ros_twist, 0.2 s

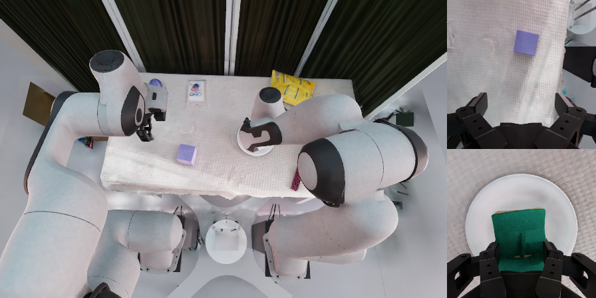R 426 -123 58, 0 0 -100, -45 -90 0, 48. L 332 257 317, 2 -2 -100, -100 -3 -2, 85. Camera -1 10 1060, 33 1 -94, 5 -100 1

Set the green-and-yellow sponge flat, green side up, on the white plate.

right_twist: {linear: {x: 0.005, y: -0.004, z: -0.029}, angular: {x: 0.00, y: 0.00, z: 0.00}}
right_gripper: {position: 0.008}
left_twist: {linear: {x: 0.000, y: 0.000, z: 0.000}, angular: {x: 0.00, y: 0.00, z: 0.00}}
left_gripper: {position: 0.085}
